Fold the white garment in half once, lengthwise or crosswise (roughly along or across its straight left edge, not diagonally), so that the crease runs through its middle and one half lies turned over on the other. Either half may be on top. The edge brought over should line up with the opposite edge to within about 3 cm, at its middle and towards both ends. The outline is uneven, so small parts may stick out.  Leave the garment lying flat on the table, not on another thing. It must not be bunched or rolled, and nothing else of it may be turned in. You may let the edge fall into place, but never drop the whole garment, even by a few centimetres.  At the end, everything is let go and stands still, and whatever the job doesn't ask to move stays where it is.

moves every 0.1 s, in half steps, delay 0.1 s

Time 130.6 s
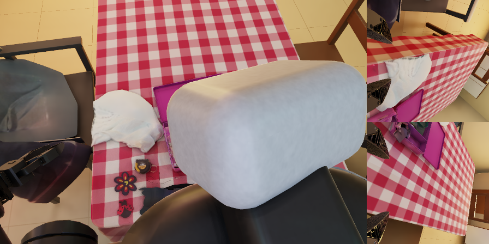C562 R617665342454557569583501555093e605646228 L406688332540548578584447490065e435651224

L505516524499500488500
L505514524501500490500
L507514524501500490494
L507514526499500488494
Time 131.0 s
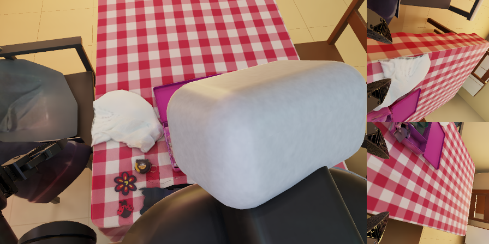C562 R617665342454557569583501555093e605646228 L407692337543545578580441490064e434651230

L507516526499500490495
L507514526499500490500
L507516524499500490500
L505514524499500490500
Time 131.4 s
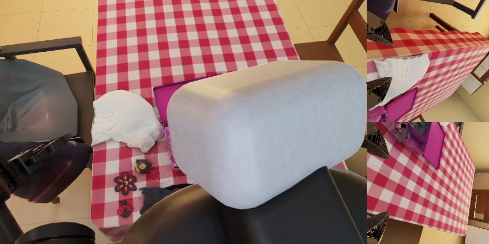C562 R617665342454557569583501555093e605646228 L408695342546543578575435491059e433651235

L505512522499500490500
L503506516500500494500
L503506514500500494494
L503508516500500494494
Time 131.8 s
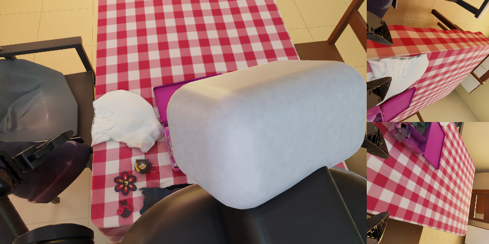C562 R617665342454557569583501555093e605646228 L409698346548541578572431492058e432651240

L503508516500500494495
L503508514500500494500
L503508514498500494500
L503506512
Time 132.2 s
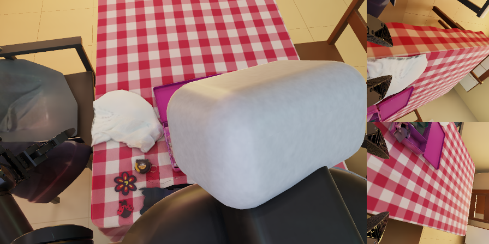C562 R617665342454557569583501555093e605646228 L409700349550539578568428492053e431650244

L501504510500500496500
L502506508
L502504508500500496500
L502504508
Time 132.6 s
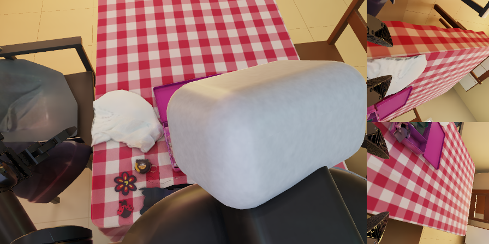C562 R617665342454557569583501555093e605646228 L410701351551538578566426493053e431650246

L502504508498500498500
L502504508498500496500
L500504508
L500504506
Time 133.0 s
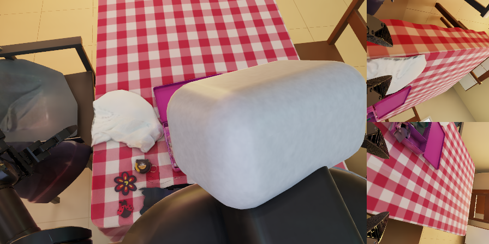C562 R617665342454557569583501555093e605646228 L410701352551537578565424493053e430649248

L502502508500500498500
L502504508
L502504508500500496500
L502504506
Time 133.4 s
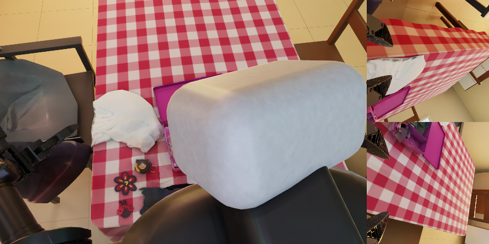C562 R617665342454557569583501555093e605646228 L410703353552536578564423493053e430649250

L500504506
L500502504
hold
hold
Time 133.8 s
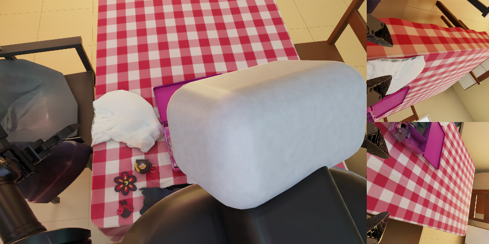C562 R617665342454557569583501555093e605646228 L410703354552536578563422494053e430648251

hold
L510500507498502506490
L519502513495504512490
L529500518497506516493
L525502511497506512500
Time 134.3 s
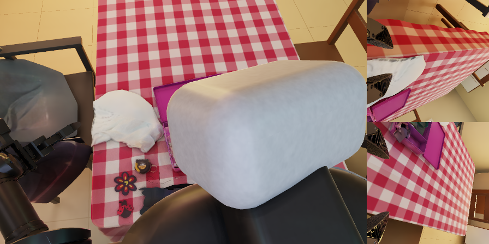C562 R617665342454557569583501555093e605646228 L412703356551540576567426494045e431649252

L521506511497506512490
L519510511495504514490
L523508511497504512493
L520508509497506510500
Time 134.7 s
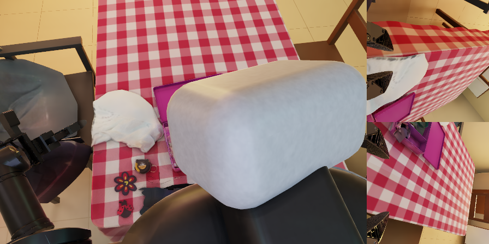C562 R617665342454557569583501555093e605646228 L416704359549547573574433493036e433650252

L516508507498504508500
L512506509498502508500
L512508507
L512510507500502502500
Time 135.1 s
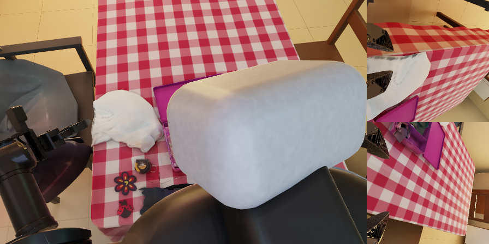C562 R617665342454557569583501555093e605646228 L418706360548551571578437493035e434651252

L510508507
L510508505498502502500
L508508504498500504500
L506506504
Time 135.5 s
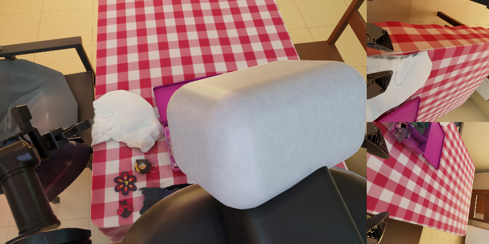C562 R617665342454557569583501555093e605646228 L420707361548552571578438492035e434651253

L508504502
L506508502
L506510502
L506510502
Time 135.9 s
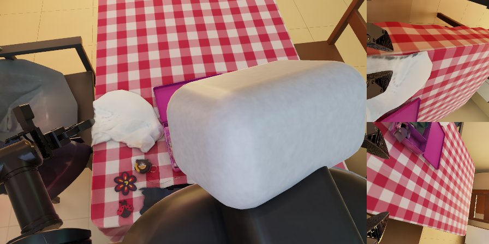C562 R617665342454557569583501555093e605646228 L421708362547553571579439492035e435651253

L506508504
L506506504
L506504502
L504504502500500500484
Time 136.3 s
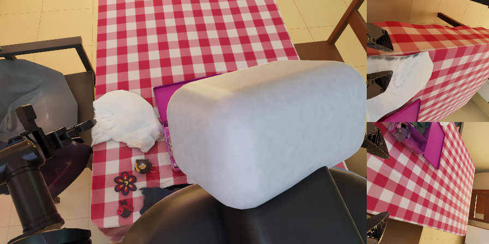C562 R617665342454557569583501555093e605646228 L421710363547553571579439492035e436651254

L502506500500500500484
L502508500500500500480
L502508500500500500487
L502506500500500500483e492496498
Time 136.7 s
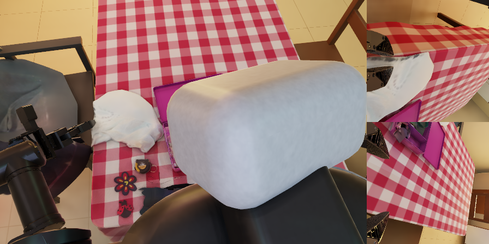C562 R617665342454557569583501555093e605646228 L421710363547553571579440492018e436651254

L504504500500500500488e490496497
L500504496498502500491
L500504496498500500491
L500504498500500500491
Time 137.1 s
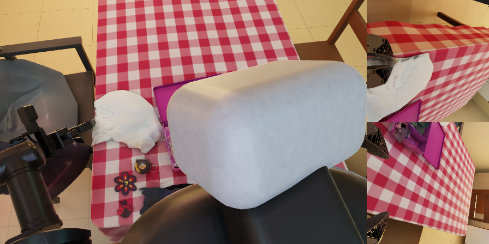C562 R617665342454557569583501555093e605646228 L422711363547553571579440492010e435651253

hold
hold
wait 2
L488502499
L476500501
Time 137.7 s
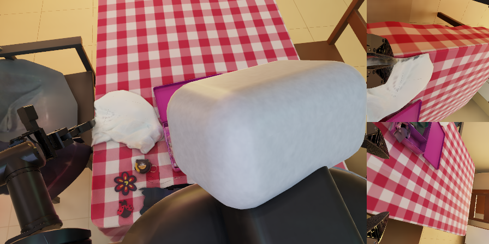C562 R617665342454557569583501555093e605646228 L422711363547553571579440492010e435651253

L476500503
L476498505
L474498507
L476498505
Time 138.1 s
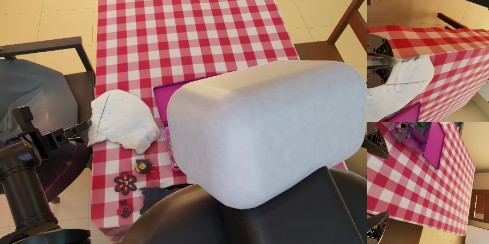C562 R617665342454557569583501555093e605646228 L417712363548552570579439492010e432649255

L488496503500500502519
L496496504500500500519
L498496504502500500515
L498496504502500502506
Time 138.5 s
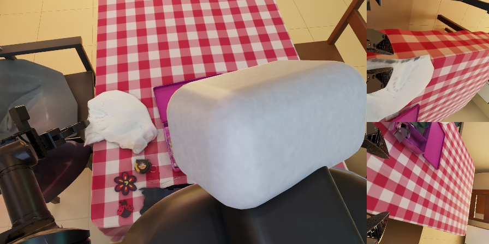C562 R617665342454557569583501555093e605646228 L415712363547553570579439493022e431648256

L500496502
L500494502
hold
hold
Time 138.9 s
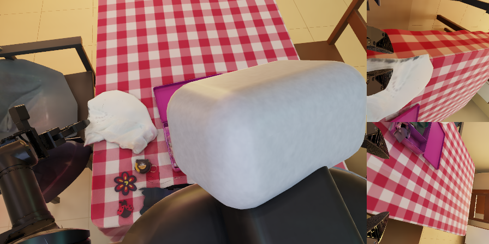C562 R617665342454557569583501555093e605646228 L415711363547553571579440492027e431648256

L488488491502498492507
L479478481505494484507
L464474470505490482513
L462470466505488480510
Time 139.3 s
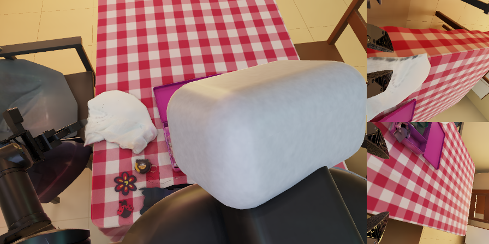C562 R617665342454557569583501555093e605646228 L414709362549548572576435492032e430648255

L458466464505488478516
L458464464507488476512
L471480478505492486508
L486498491
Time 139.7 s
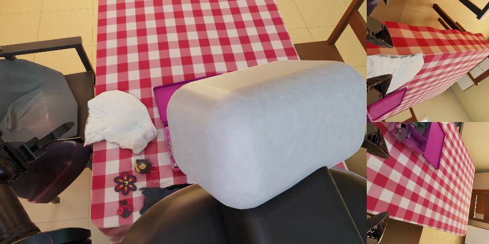C562 R617665342454557569583501555093e605646228 L406701355550536579564423494050e427647251

hold
hold
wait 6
L508508504
L514518509500502498500
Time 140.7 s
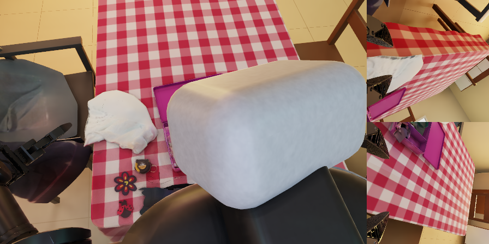C562 R617665342454557569583501555093e605646228 L405701354550535579563423494051e427647251

L522526509
L522526509498500496500
L522526509
L516520507498500496500
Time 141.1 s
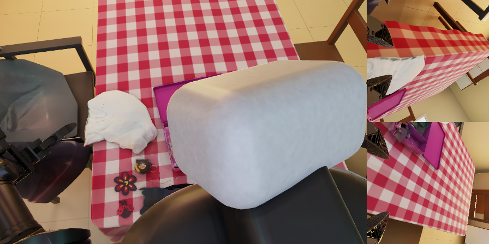C562 R617665342454557569583501555093e605646228 L407705356551534579562422494051e427647253

L516516507
L518514509
L520514509498502498500
L518514509
